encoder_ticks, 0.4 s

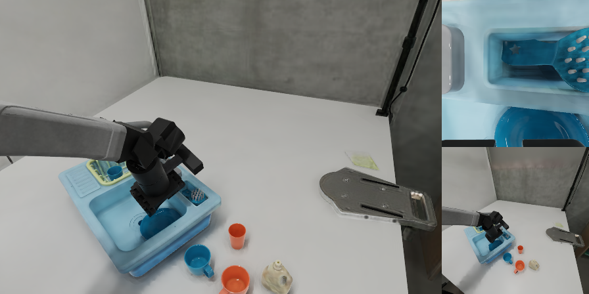R joints -9 145 109 -36 -11 17, 505 -34 81, 34 13 -93, -36 -89 -26, 0. Camera 192 -371 565, 74 35 -58, 40 -92 -4
1948,3695,3287,1640,1926,2244,0

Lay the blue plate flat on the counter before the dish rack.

1953,3725,3293,1656,1947,2252,0
